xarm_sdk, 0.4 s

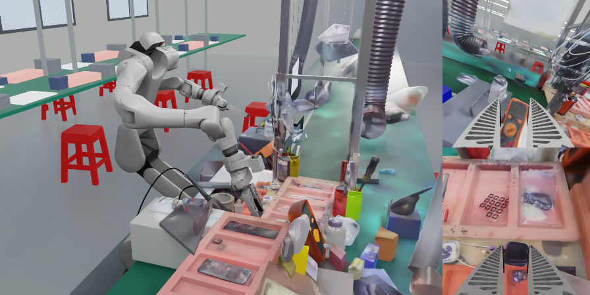R 614 -365 95, 44 0 -90, -1 -100 0, 48. L 356 315 262, 94 3 -35, 14 -94 30, 55. Camera 964 -1731 859, -32 88 -34, 94 34 0
right.set_servo_cartesian([614.0, -364.6, 94.5, 179.8, -25.9, -0.2])
right.set_gripper_position(338)
left.set_servo_cartesian([355.7, 314.6, 261.6, 138.8, -62.5, 46.4])
left.set_gripper_position(390)

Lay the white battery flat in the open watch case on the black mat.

right.set_servo_cartesian([612.0, -364.5, 102.3, 179.9, -25.8, -0.3])
right.set_gripper_position(405)
left.set_servo_cartesian([355.7, 314.5, 261.7, 138.9, -62.6, 46.3])
left.set_gripper_position(397)
